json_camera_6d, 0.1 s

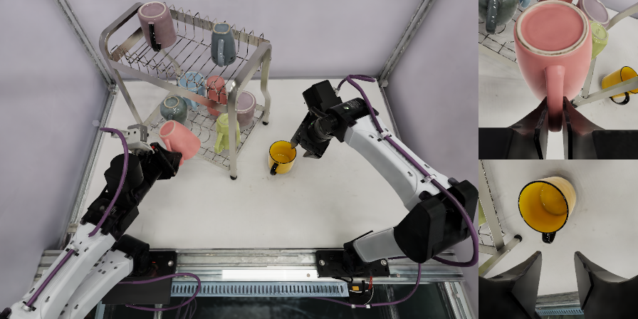R 180 -33 786, -5 9 99, 84 54 -1, 39. L -180 -14 757, 29 -66 69, 88 -9 -46, 12. Camera 848, -2 -50 -87
{"right": {"position": [0.180, -0.033, 0.786], "rotation": [0.535, -0.838, 0.102, 0.843, 0.538, -0.006], "gripper": 0.039}, "left": {"position": [-0.180, -0.014, 0.757], "rotation": [-0.368, -0.746, -0.555, 0.882, -0.093, -0.461], "gripper": 0.012}}

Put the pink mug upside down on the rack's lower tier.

{"right": {"position": [0.183, -0.031, 0.801], "rotation": [0.485, -0.873, 0.048, 0.866, 0.473, -0.162], "gripper": 0.040}, "left": {"position": [-0.192, -0.030, 0.780], "rotation": [-0.281, -0.699, -0.657, 0.914, 0.014, -0.405], "gripper": 0.000}}
